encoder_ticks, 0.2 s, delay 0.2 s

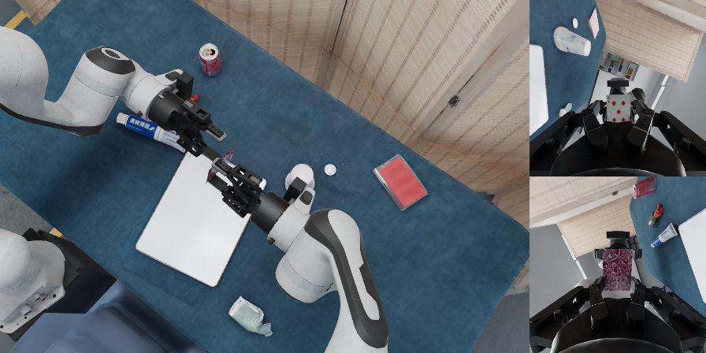R joints 105 -51 -100 -143 58 132 -75, 424 20 257, -7 100 0, -35 -2 -94, 52. L joints 32 17 -24 -137 -82 94 -3, 469 66 238, 7 -100 0, 34 2 94, 70. Camera 277 -237 1266, 20 17 -96, 66 -75 0
3244,1464,912,425,2712,3545,1190,52,2415,2239,1779,489,1112,3115,2016,70

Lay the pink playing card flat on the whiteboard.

3234,1568,971,407,2704,3609,1248,42,2429,2100,1801,440,1192,3152,1942,70
